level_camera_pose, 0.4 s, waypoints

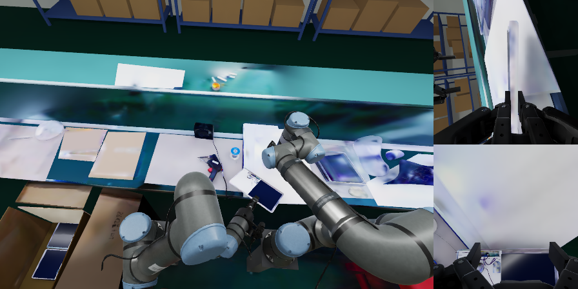R 323 908 534, 0 100 0, 78 0 -63, 87. L 205 973 362, 52 40 75, -26 91 -31, 11. Camera 1079, 2 82 57, 100 -2 0
R581727383500600500578500437087 L551743341552540575474591469011

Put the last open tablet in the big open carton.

R581727383500600500578500437088 L550736340552540575475592469000
